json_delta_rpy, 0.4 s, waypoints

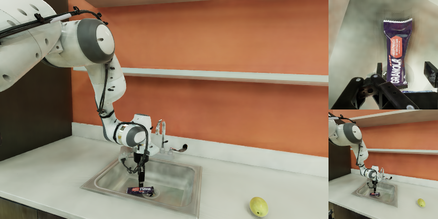R 609 -70 58, 1 0 -100, 90 44 0, 66. Camera -81 -349 551, 96 25 -16, 26 -96 6

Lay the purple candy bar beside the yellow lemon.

{"arm": {"position": {"x": -6.6, "y": 0.6, "z": -45.3}, "rotation": {"roll": 0.1, "pitch": 0.1, "yaw": -0.3}}}
